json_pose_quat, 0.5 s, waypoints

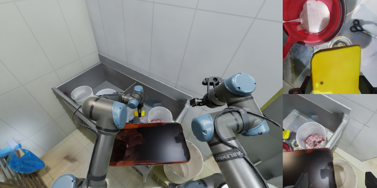R 372 -368 777, 45 -1 -89, -1 -100 1, 88. L 642 -12 302, -5 0 -100, 99 9 -5, 74. Camera -84 -68 1323, 69 4 -72, 5 -100 0
{"right": {"position": [0.372, -0.368, 0.777], "rotation": [0.007, 0.972, -0.001, 0.233], "gripper": 0.088}, "left": {"position": [0.642, -0.012, 0.302], "rotation": [0.018, -0.676, -0.736, 0.019], "gripper": 0.074}}

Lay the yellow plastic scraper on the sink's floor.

{"left": {"position": [0.756, -0.017, 0.116], "rotation": [0.003, -0.618, -0.786, 0.002], "gripper": 0.034}}
